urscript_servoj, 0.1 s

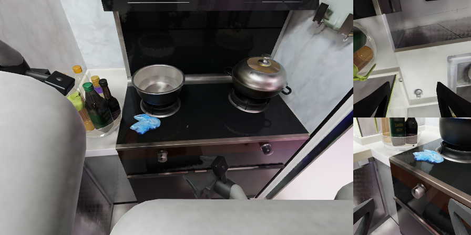R joints 37 54 -22 -135 7 -8 -10, 346 -9 105, 65 74 -17, 75 -66 0, 89. L joints -38 117 -32 -130 14 1 -70, 376 387 331, 0 0 -100, -100 8 0, 55. Torso joints 703. Base. Camera 62 60 636, 70 -1 -72, 0 -100 2
servoj([0.6449, 0.9422, -0.3874, -2.3639, 0.1146, -0.1312, -0.1698]) # right
rq_move(2) # right
servoj([-0.6686, 2.0413, -0.5602, -2.2604, 0.2434, 0.0202, -1.2258]) # left
rq_move(100) # left
set_torso([0.703])
set_base([0.000, 0.000, 0.0000])

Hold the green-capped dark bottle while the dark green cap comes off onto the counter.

set_base([0.009, 0.002, -0.0048])
